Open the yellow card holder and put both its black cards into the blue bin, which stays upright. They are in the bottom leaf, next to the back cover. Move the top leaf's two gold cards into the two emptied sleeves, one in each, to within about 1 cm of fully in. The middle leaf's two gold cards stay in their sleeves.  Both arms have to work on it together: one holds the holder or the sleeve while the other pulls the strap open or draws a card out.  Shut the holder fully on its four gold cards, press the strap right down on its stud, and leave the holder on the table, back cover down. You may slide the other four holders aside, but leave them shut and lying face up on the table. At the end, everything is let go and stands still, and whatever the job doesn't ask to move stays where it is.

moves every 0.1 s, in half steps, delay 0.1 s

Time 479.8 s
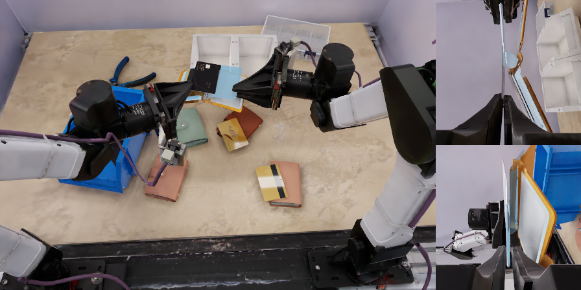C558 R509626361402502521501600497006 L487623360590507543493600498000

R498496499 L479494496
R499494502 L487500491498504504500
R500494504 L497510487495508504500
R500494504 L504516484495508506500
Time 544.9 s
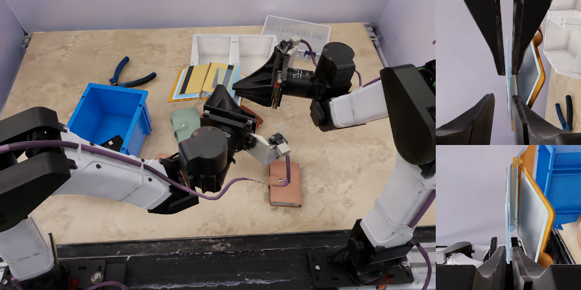C558 R509625361402501521500600498006 L504622355534503594500600497018

R501504498 L483514471500512509500
R501504498 L473510461502518514500
R501504503 L455500470500536527492
R501504507 L440490485500550536492
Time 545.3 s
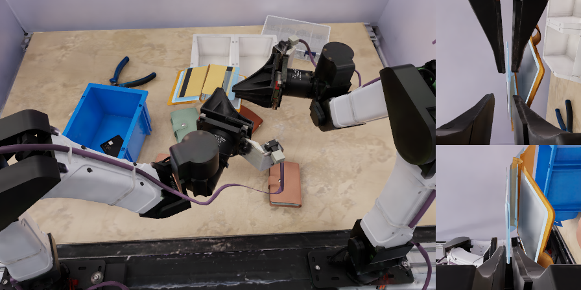C558 R508625360402501517501600499006 L503622352541503591499600497017

R504504513497508501495 L437482504500562543491
R506506514496510500495 L435476521502564544500
R506510510494506499495 L458494539500564545500
R501506503 L501578537481572564500
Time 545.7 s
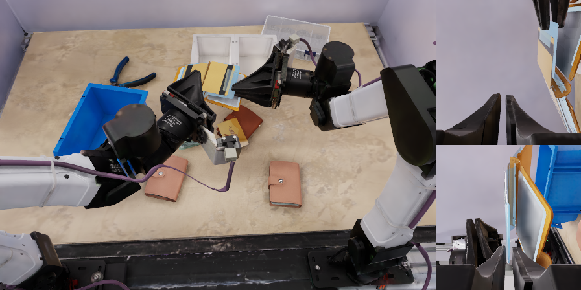C558 R509625361402501520501600499006 L491606355562498579493599508005

L538644544464576578496
L542662544458578577500
R498496495 L534654517460558560500
R500496496 L522644491461540545500
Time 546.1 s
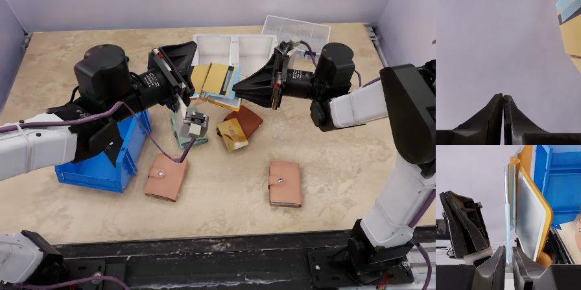C558 R509626361402502521501600497006 L491603367580513559473595515000

R499494497 L516638470463524533500
R499494497 L511622474466514527500
R499494497 L504610484470506523500
R499494497 L498604490471502521500
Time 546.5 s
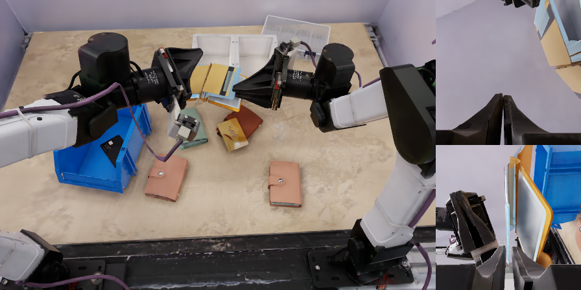C558 R509626361402502521501600497006 L493607366585522548468593515000

L497596492472500519500
L496578491478500516500
L494554490483500511500
L493536492489498508500
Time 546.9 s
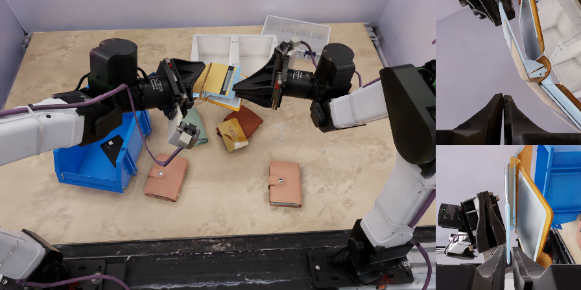C558 R509625361402501521501600497006 L494617366584532544461592508000

L495524493493498505500
L496516495
L496506500
L495498504
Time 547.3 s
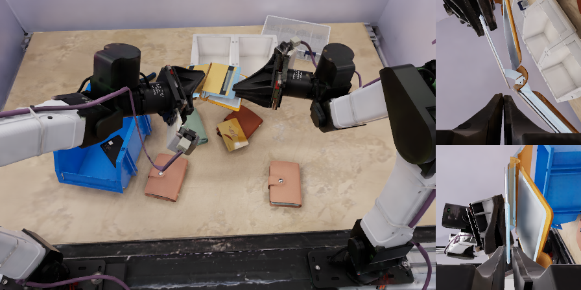C558 R509625361402501521501600497006 L494621365583536542459591504000

L497496505
L498496504
L498494504
L499494502
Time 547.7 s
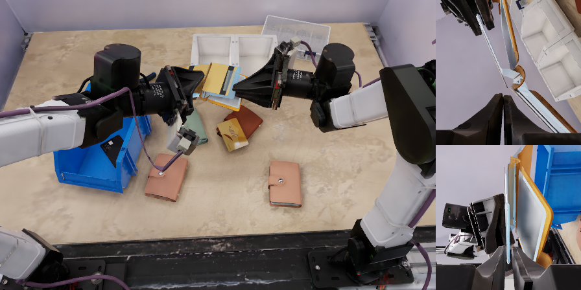C558 R509625361402501521501600497006 L493621365583536543458591503000

L499494502
L499494502
L500494500
L500494500
L500496500
L500494500
L500496500
L505500503
L510504503
L510506503
L515508501
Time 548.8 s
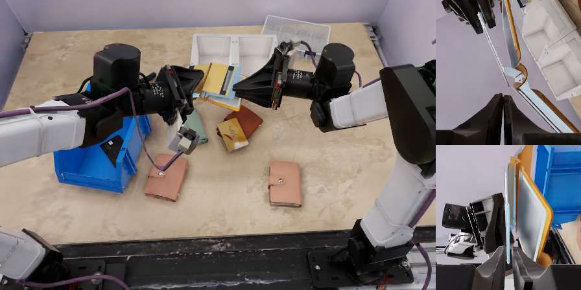C558 R509625361402501521501600497006 L493621365583536543459591504000

L518514500
L520514501
L519512503
L519506503
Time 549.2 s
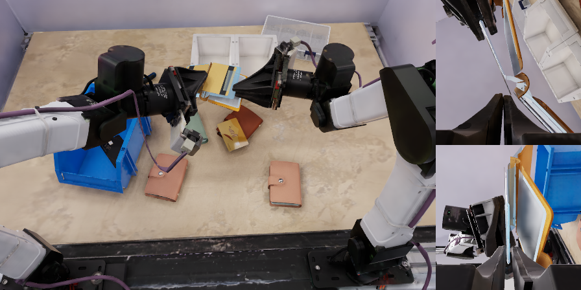C558 R509625361402501521501600497006 L495621365583535543459591505000

L521502504
L518500505
L513500505
L510500507
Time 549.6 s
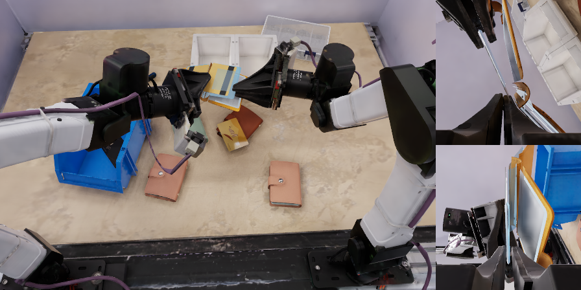C558 R509625361402501521501600497006 L497622364583536543458591505000

L508498506
L510498507
L510498507
L508498506
L507496504
L502496501
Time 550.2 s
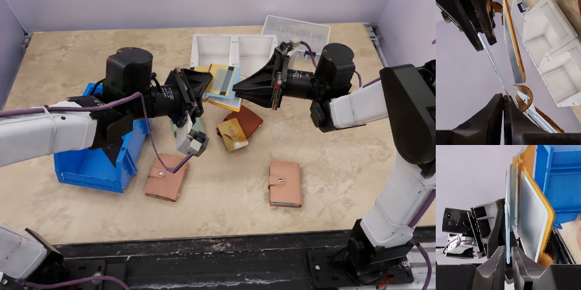C558 R509625361402502521501600497006 L498622365583536543459591504000

L502496501
hold
hold
hold
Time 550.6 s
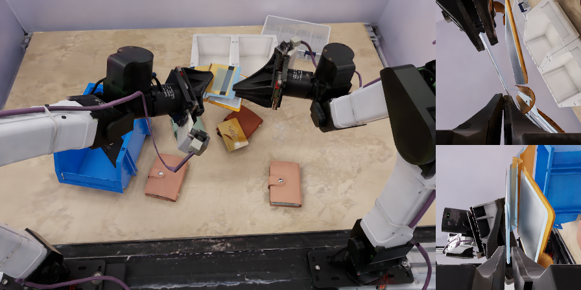C558 R509625361402501521501600497006 L498622365583535544459591504000

hold
hold
L491500495500500504500
L486496493501500507500
L486494493501500507500
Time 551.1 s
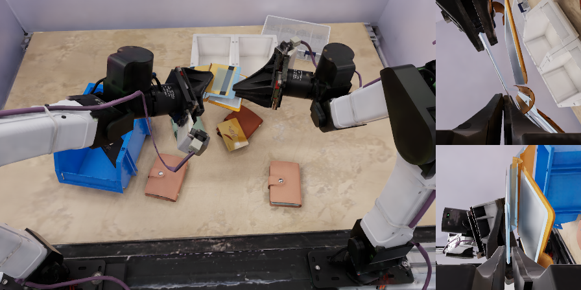C558 R509625361402501521501600497006 L498622365583536543458591503000

L479494494504500506500
L476496494
L476496494
L479502496
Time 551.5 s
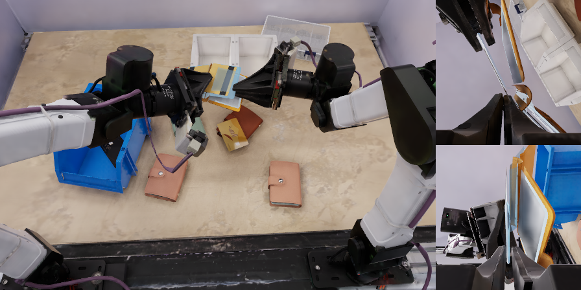C558 R509625361402501521501600497006 L497622365582538543456590503000

L482506495
L486508493
L486508493
L486508493
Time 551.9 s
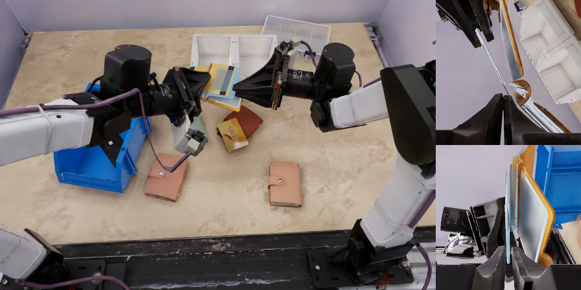C558 R509625361402501521501600497006 L497622365582538543456590503000

L486506493
L488506494
L488506494
L489506495
L494506495
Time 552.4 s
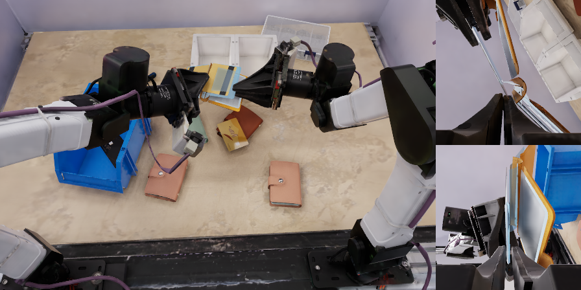C558 R509625361402501521501600497006 L496622365581538544456590504000

L498502495
L502496496
L501496498
L501496498
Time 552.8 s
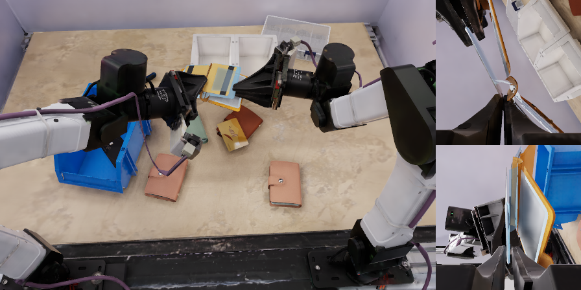C558 R509625361402501521501600497006 L495623364581538544455589504000

hold
hold
hold
hold
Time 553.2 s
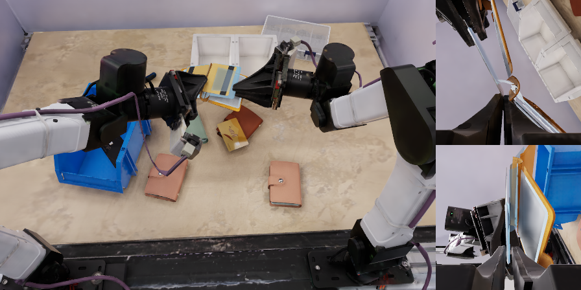C558 R509625361402501521501600497006 L495623364582538543456590505000

hold
L504500502
L506500501
L509500500
L513500502
L514498503
L514498503
L518498505
L520498506
L517498506
L516498508
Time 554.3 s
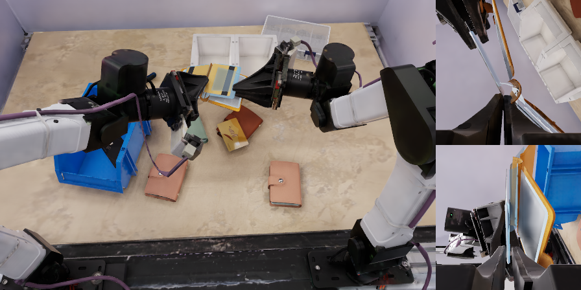C558 R509625361402501521501600497006 L496623363582538543456589505000

L516498508
L514498507
L514498507
L514498507
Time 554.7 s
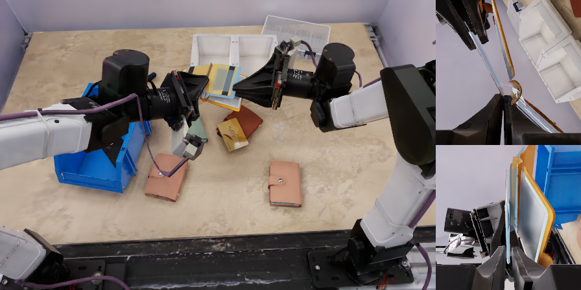C558 R509625361402501521501600497006 L496623364581538544455589505000

L512498504
L508496502
L505496498
L504496497
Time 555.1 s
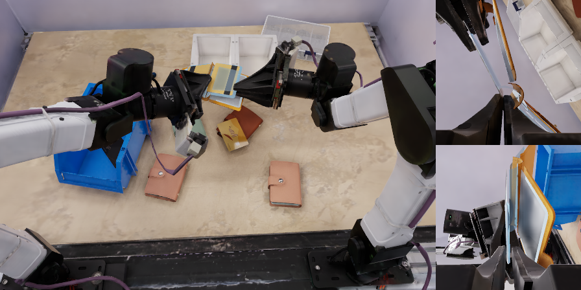C558 R509625362402501522501600497006 L497623365581539544455589504000

L503496499
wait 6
L478488500499502497500
L457478500
L424448495498502490500
L393422490497500483500
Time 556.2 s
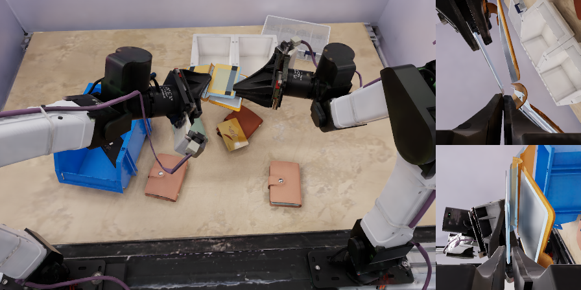C558 R509625361402501521501600497006 L496622365582537543457590504000

R503502504 L379408483497500480500
R503502504 L378418476493502478500
R504494502507498477495 L385436470485506481500
R502488501514496455495 L389442470481508479500
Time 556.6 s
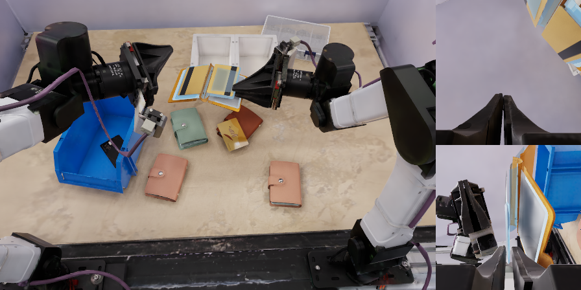C558 R509625361402502521501600497006 L477604366585525547468594508000

R504478497520494434495 L419458474481508484500
R504480488525492421495 L449474472484508487500
R506508479521486407495 L482500473484510492500
R508528471517480396495 L495514479484506496500
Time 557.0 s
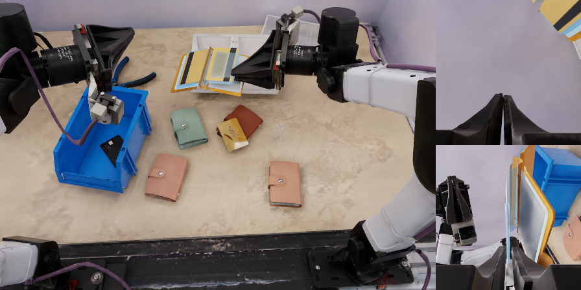C558 R508617365404517522519598511006 L464594364587518545476597506000

R514528460521472389495 L493516487487502498500
R521522455525464385495 L490514493489498499500
R526530450527456386495 L489512495491496500500
R534546448523452388495 L488512496491496500500
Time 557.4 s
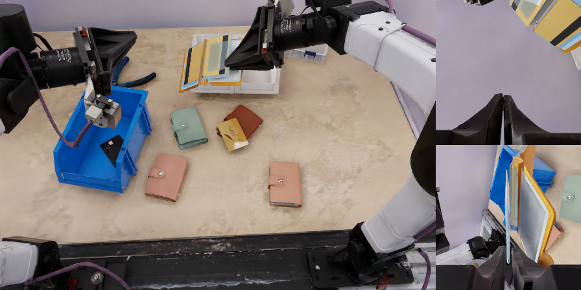C558 R505612366414545522550582527006 L465595363589518541478597505000

R541560447524442405495 L488512496493496501500
R547566452524438422495 L492510498495496502500
R549560462526432437495 L496508498
R539542473529428448495 L498508499
